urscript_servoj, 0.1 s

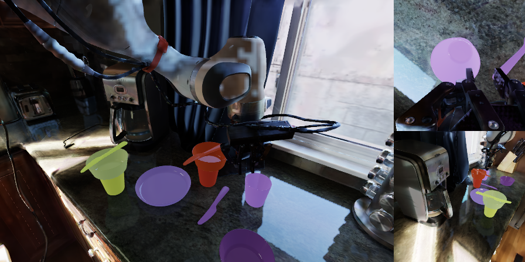R joints -6 21 -14 -103 1 130 -61, 634 -222 128, 7 -10 -99, -66 74 -13, 32. Camera 204 -396 487, 68 57 -47, 64 -77 0
servoj([-0.0988, 0.3655, -0.2406, -1.7932, 0.0165, 2.2711, -1.0636])
rq_move(163)

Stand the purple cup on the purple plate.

servoj([-0.1101, 0.3731, -0.2321, -1.7798, 0.0289, 2.2733, -1.0798])
rq_move(162)
